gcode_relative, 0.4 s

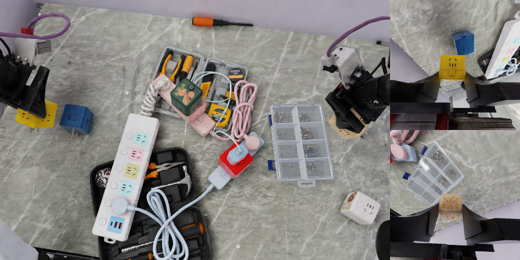R 449 -306 143, 19 26 -95, 83 -56 1, 58. L 361 408 136, 7 -20 -98, -22 -96 19, 60. Camera 157 -3 787, 30 5 -95, 15 -99 0

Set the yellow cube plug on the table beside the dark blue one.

T1 G91 G1 X-6.3 Y-40.5 Z-24.0 A-5.6 B5.1 C-2.5 S44.1
T2 G91 G1 X0.0 Y22.4 Z-14.6 A5.4 B4.9 C3.4 S43.9
